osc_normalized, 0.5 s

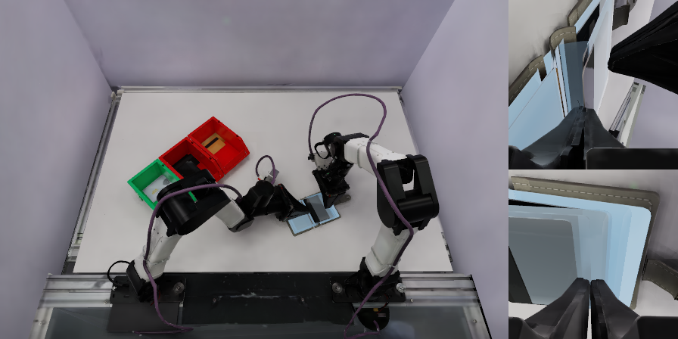R 255 -219 25, -10 18 -98, 35 -91 -20, 0. L 236 -151 22, 32 -87 -37, 15 -34 93, 1. Camera -166 12 948, 51 0 -86, 0 -100 0

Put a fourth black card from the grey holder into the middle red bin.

[0.000, 0.000, 0.000, 0.000, 0.000, 0.000, 1.00, -0.081, 0.148, 0.034, 0.000, 0.000, 0.000, 1.00]
